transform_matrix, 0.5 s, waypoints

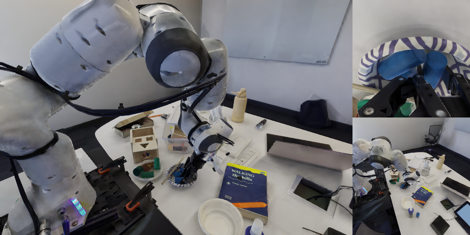R 419 -63 23, -36 35 -86, -69 -72 0, 33. Camera -11 -470 647, 62 64 -45, 71 -71 -2
matrix: 0.620 -0.695 -0.364 0.419 -0.598 -0.719 0.353 -0.063 -0.507 -0.001 -0.862 0.023; gripper: 0.033

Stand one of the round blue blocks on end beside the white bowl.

matrix: 0.620 -0.694 -0.366 0.417 -0.597 -0.720 0.353 -0.063 -0.509 -0.001 -0.861 0.027; gripper: 0.000
